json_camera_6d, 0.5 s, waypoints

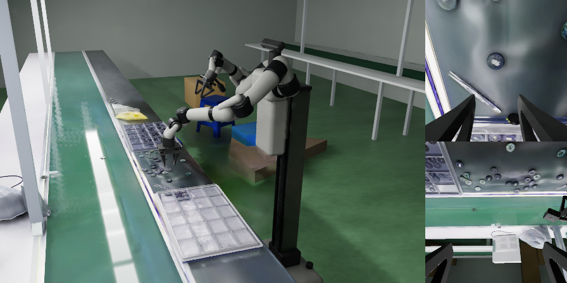R -68 -247 2086, -54 84 10, 34 32 -88, 89. L -200 103 1857, -1 94 34, 95 -10 30, 42. Camera 828, 0 -94 -34
{"right": {"position": [-0.068, -0.247, 2.086], "rotation": [0.773, 0.441, 0.457, 0.339, 0.322, -0.884], "gripper": 0.089}, "left": {"position": [-0.200, 0.103, 1.857], "rotation": [-0.317, -0.324, 0.892, 0.948, -0.102, 0.300], "gripper": 0.042}}

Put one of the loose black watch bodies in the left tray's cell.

{"right": {"position": [-0.068, -0.247, 2.087], "rotation": [0.773, 0.440, 0.457, 0.339, 0.321, -0.884], "gripper": 0.089}, "left": {"position": [-0.206, 0.180, 1.893], "rotation": [-0.314, -0.328, 0.891, 0.949, -0.102, 0.297], "gripper": 0.042}}
